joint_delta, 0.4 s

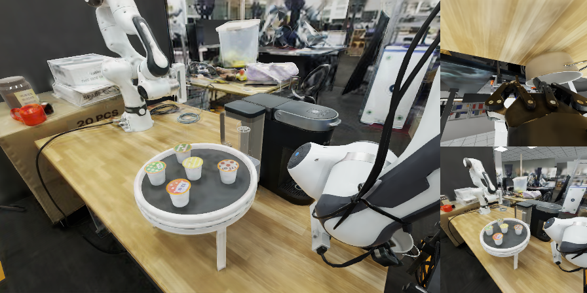R joints 73 41 -42 -136 21 117 154, 264 83 50, -57 -43 -70, 57 -82 5, 44. Camera 261 584 527, 69 -52 -50, -61 -79 -2

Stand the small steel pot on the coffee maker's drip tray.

R514514491500511505480501
